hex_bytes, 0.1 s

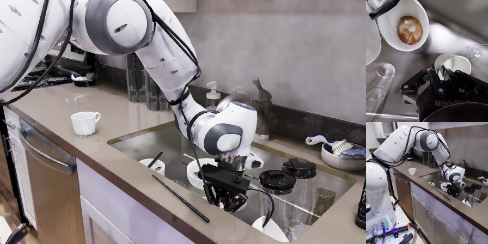R 112 573 781, -14 99 -1, -88 -12 45, 22. Camera 436, 0 34 94, 100 0 0

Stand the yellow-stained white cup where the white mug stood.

7F48007FF80A7FC808FFB
